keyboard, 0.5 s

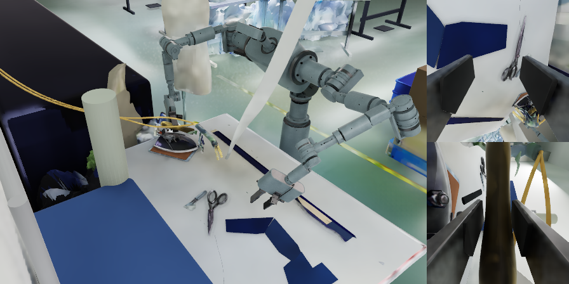R -202 1062 1691, 26 5 -97, 2 -100 -5, 34. L 182 1035 1092, -53 82 22, -84 -54 0, 56. Camera 1185, 0 56 83, 100 0 0

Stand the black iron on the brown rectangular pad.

R> a6 r6 s11 k1 x34 L> x1
